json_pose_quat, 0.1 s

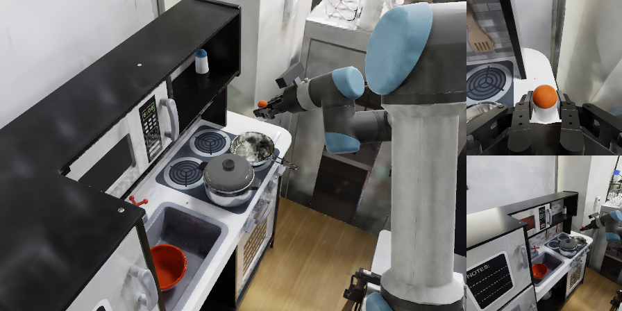R 569 -439 77, 77 -16 -62, -21 -98 0, 29. Camera 279 425 772, 29 -66 -70, -91 -41 0
{"arm": {"position": [0.569, -0.439, 0.077], "rotation": [0.045, 0.894, -0.093, 0.436], "gripper": 0.029}}

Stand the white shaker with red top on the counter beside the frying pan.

{"arm": {"position": [0.571, -0.440, 0.076], "rotation": [0.045, 0.894, -0.094, 0.435], "gripper": 0.000}}
